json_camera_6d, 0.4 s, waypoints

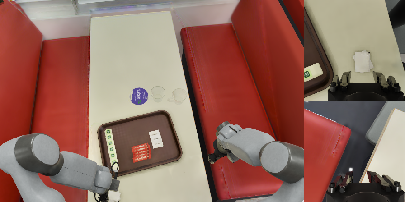R 303 291 1228, 1 50 87, -86 45 -25, 35. L -201 435 1187, 2 49 87, -15 86 -48, 54. Camera 1308, -1 -50 -87
{"right": {"position": [0.303, 0.291, 1.228], "rotation": [0.518, 0.738, -0.433, -0.855, 0.454, -0.250], "gripper": 0.035}, "left": {"position": [-0.201, 0.435, 1.187], "rotation": [0.989, 0.120, -0.090, -0.149, 0.864, -0.481], "gripper": 0.054}}

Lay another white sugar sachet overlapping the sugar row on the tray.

{"right": {"position": [0.303, 0.291, 1.228], "rotation": [0.519, 0.738, -0.432, -0.855, 0.454, -0.251], "gripper": 0.036}, "left": {"position": [-0.202, 0.461, 1.226], "rotation": [0.989, 0.119, -0.089, -0.147, 0.862, -0.485], "gripper": 0.055}}
